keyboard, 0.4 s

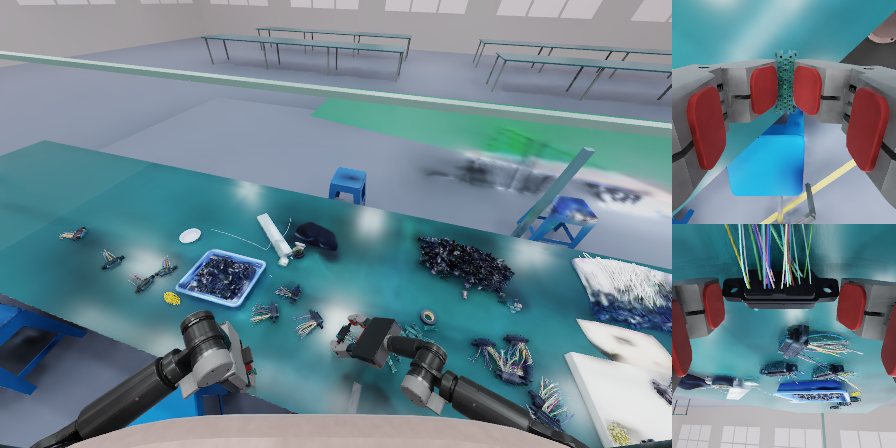R 45 926 333, -49 78 39, -62 0 -79, 86. L -267 890 186, 0 100 0, 43 0 -90, 14. Base. Camera 953, 2 70 71, 100 -2 0

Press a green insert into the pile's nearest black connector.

R> a1 f5 w1 x4 L> x1
